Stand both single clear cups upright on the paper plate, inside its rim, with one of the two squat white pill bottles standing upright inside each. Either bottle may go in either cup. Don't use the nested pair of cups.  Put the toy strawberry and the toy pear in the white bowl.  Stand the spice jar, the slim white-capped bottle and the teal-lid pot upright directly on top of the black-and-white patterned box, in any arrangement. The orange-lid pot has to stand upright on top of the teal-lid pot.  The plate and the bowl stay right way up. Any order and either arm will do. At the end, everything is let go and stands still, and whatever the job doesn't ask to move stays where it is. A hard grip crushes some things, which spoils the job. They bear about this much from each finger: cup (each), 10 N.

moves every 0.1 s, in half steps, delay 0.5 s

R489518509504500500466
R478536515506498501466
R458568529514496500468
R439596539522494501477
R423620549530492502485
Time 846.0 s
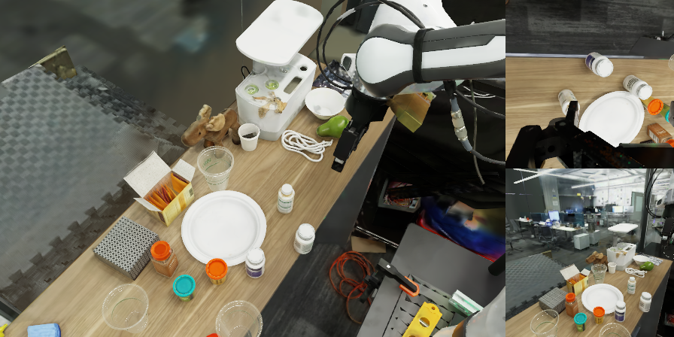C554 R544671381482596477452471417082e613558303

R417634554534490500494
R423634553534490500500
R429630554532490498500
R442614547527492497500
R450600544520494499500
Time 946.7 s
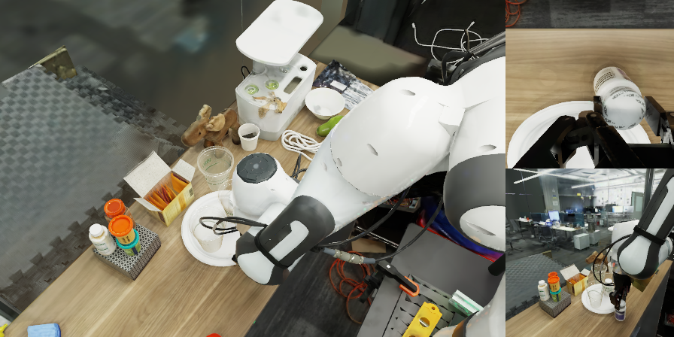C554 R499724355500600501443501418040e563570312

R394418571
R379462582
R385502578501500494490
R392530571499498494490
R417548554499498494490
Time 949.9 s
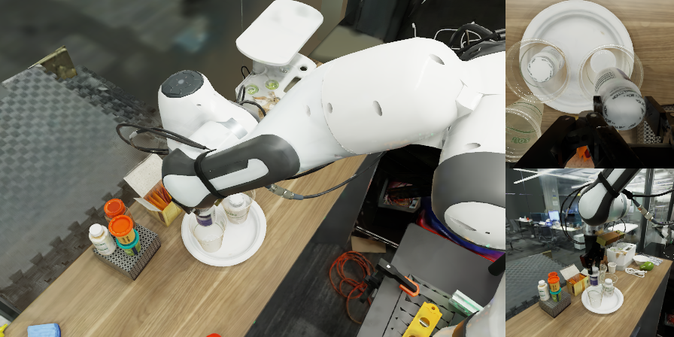C554 R471695372500600500443500418040e558573314

hold
hold
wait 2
R498518500
R500538500
R498566502
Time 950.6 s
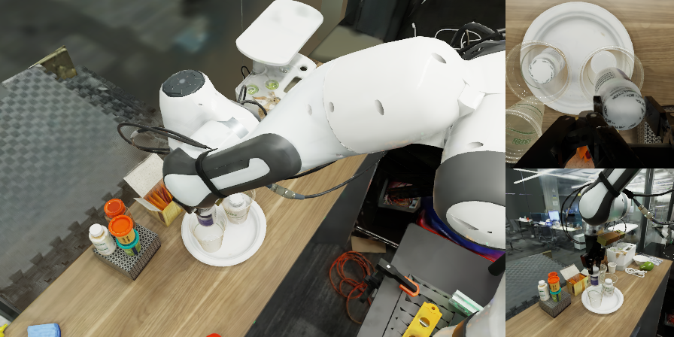C554 R471696372500600499443500418040e558573314

R493592505
R487608506
R485616508
R485606510
R485596510
R483580510
R481568510
R479552509
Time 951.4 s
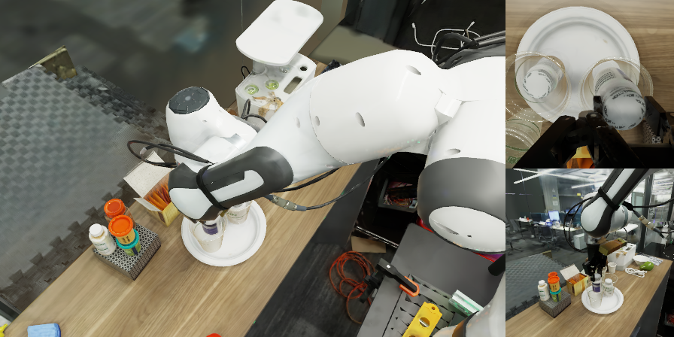C554 R473708371502600499442500419040e554576315

R476544511
R476530511
R476522511
R477518509
R479516509
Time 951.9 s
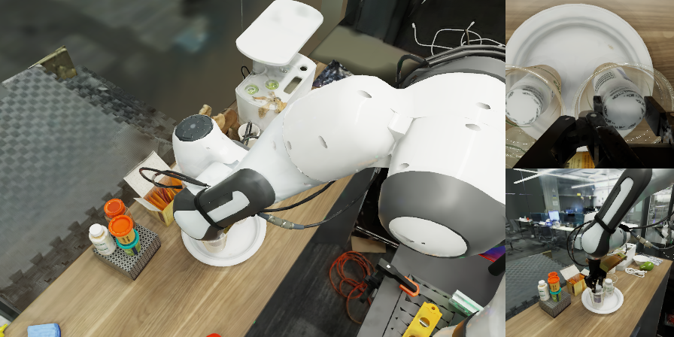C554 R474721371502600499442501419040e548582316

R479516509
R483516508
R489512507
R494508503
R496504501
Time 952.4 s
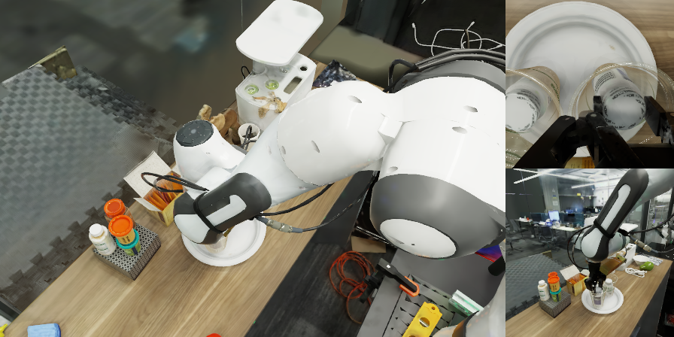C554 R473723371502600500442501418040e547584317

R500504500
R502504498
R502504498
R502504498
R502504498500500500514
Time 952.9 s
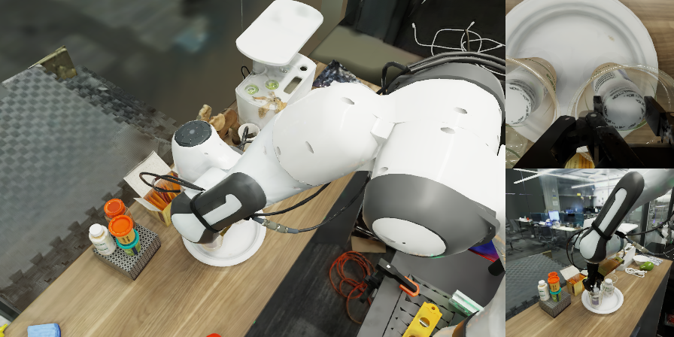C554 R471724372500600500443500418040e546585318

R502504498500500500507
R502504498500500500507
hold
R502496498
R502496498
R500494498
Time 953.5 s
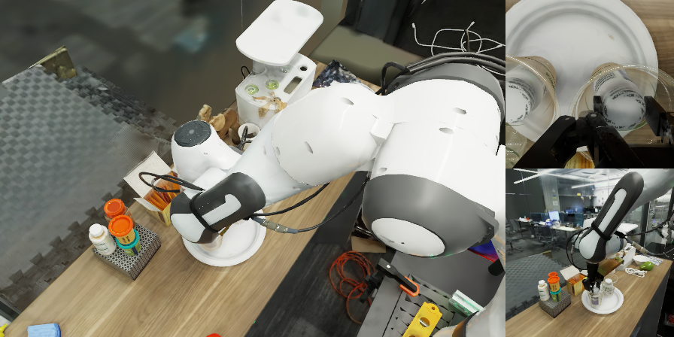C554 R471725372500600500443500418045e546586318

R500494498
R500494498
R500494498
R500494498
R504468497
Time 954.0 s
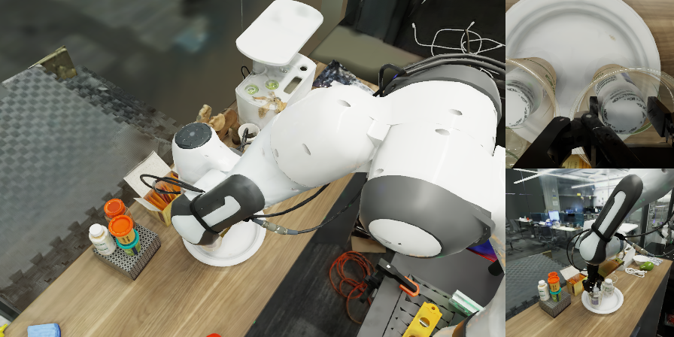C554 R471726372500600500443500418046e546585318

R507444493
R509406473
R516376450
R526390403
R533414363501502494500
R541464334501502492522
R548502325503502492522
R550530329503502492520
R545542336505504495512
R539546350506504497500
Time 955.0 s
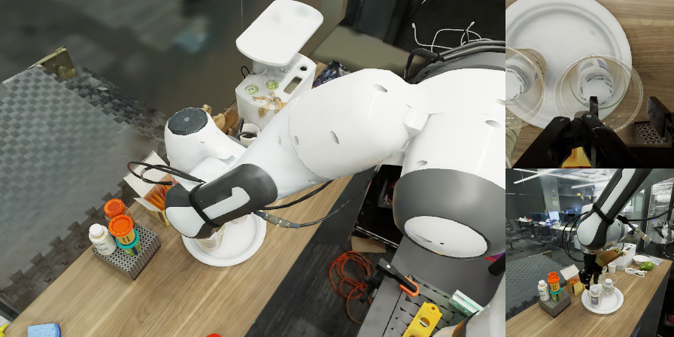C554 R468709359497600499444497417047e553577312

R534546359506504499500
R529542383506504501500
R526542404
R519542442
R516544470
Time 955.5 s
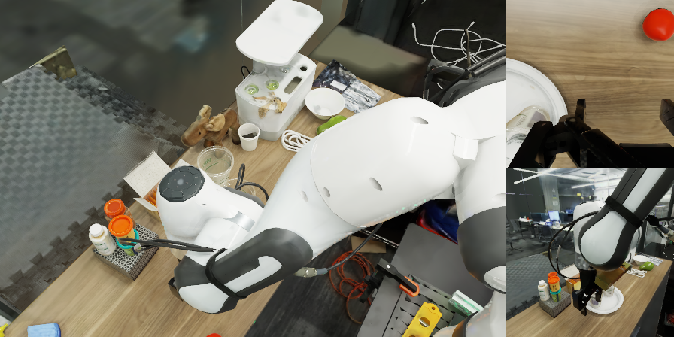C554 R472714329500600497444498417069e557572302

R511534493
R508522503
R503510504
R503504504
R501502504
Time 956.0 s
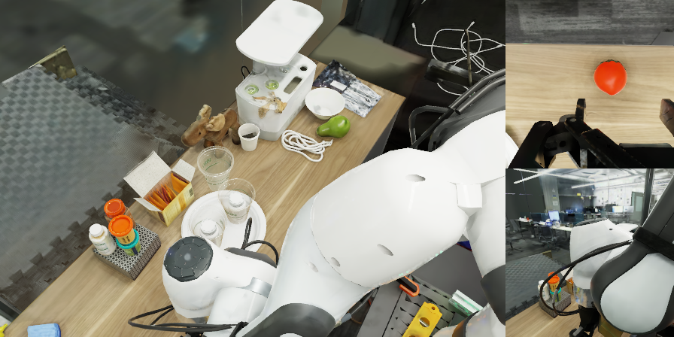C554 R475722309500600498444499417069e555573296

R504502502
R504502502
R504502502
R504502502
R502502502
